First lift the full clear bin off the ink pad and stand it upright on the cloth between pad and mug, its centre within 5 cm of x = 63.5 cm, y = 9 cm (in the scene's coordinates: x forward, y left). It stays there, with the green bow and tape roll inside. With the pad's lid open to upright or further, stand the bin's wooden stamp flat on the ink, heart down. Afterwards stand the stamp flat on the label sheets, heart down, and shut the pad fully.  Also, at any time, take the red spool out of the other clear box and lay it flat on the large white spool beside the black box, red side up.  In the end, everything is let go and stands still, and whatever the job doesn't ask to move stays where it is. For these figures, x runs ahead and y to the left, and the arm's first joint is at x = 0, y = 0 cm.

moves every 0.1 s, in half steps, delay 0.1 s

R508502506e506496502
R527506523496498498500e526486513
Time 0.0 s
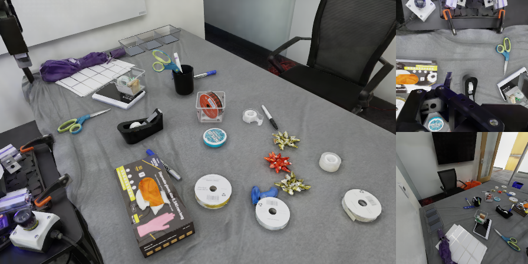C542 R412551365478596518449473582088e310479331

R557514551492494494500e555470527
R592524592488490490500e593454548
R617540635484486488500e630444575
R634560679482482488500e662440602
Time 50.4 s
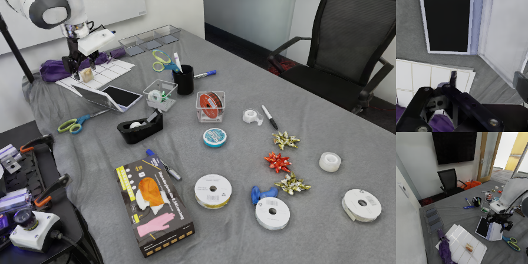C542 R384621472479597513451502413078e365478385

R476524597517498538500
R472530597519500542500
R468534595521500544500
R468538593521500546500
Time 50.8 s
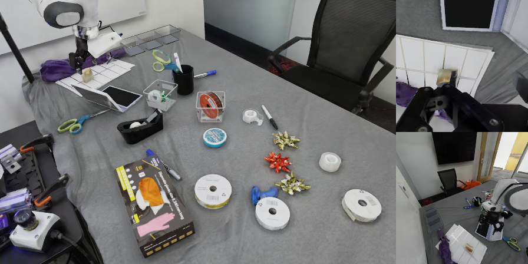C542 R381623486463590522452501412078e375484390

R468538593521500546500
R468538593521498546500
R476532571517500534500
R479534564515500530500
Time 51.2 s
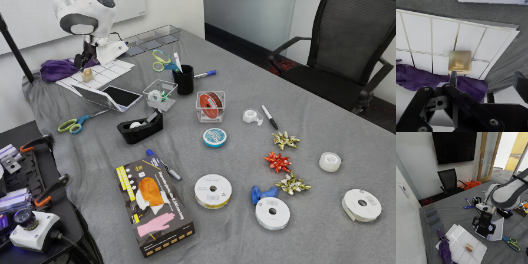C542 R376626498446579530452500412078e388495394

R479536554513500526500
R479534548511498524500
R483530538510500520500
R487532526506500516500
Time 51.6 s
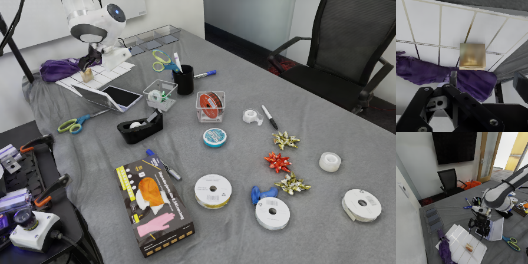C542 R374630505438570535452501412078e396505397

R492532516504500512500
R492532510502498510500
R492530506502498508500
R492530504500498506500
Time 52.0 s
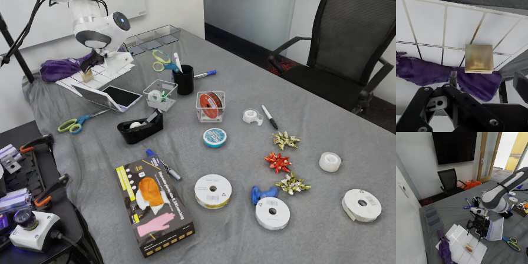C542 R373633508435566537451501413078e399511398

R492530502500498506500
R492532502
R492528500
R494524498
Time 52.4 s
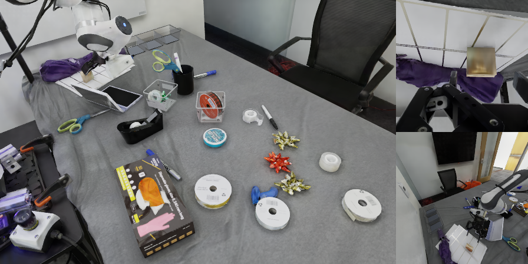C542 R373636509434565538451501413078e400513399

R494520498
R494516496
R494516496
R492516494
